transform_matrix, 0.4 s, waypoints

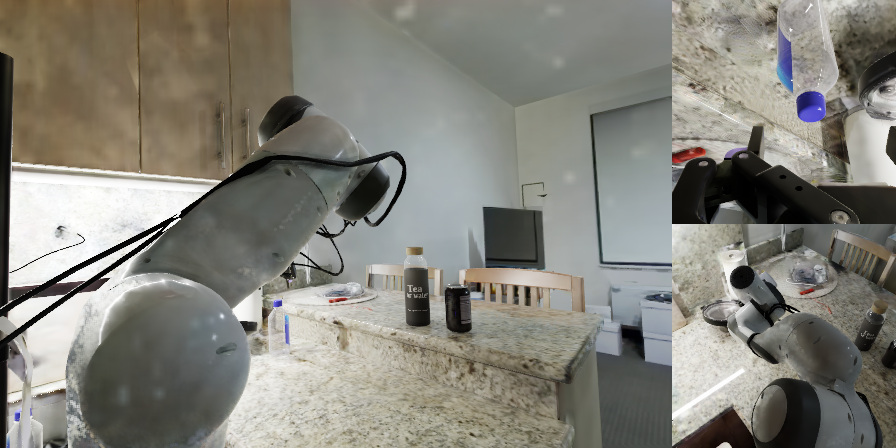R 522 573 398, 40 40 -82, -70 71 0, 88. Camera -89 -318 567, 71 70 3, 70 -71 -4
matrix: -0.585 -0.703 0.404 0.522 -0.577 0.711 0.402 0.573 -0.570 0.003 -0.822 0.398; gripper: 0.088

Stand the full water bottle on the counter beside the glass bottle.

matrix: -0.585 -0.701 0.409 0.555 -0.576 0.714 0.399 0.604 -0.572 -0.002 -0.820 0.334
